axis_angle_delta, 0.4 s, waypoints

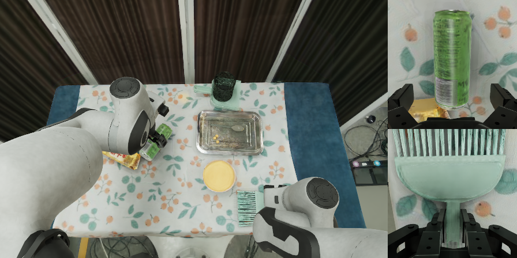R 352 -236 29, 0 0 -100, 99 11 0, 16. L 498 236 105, 0 0 -100, -39 -92 0, 85. Camera 221 25 911, 39 7 -92, 17 -98 -1

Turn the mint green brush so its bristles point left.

right position: 0.2 -0.1 -0.7; rotation: 0.14 -0.19 0.97 0.9; gripper: 0.0
left position: 0.0 0.0 0.0; gripper: 8.5
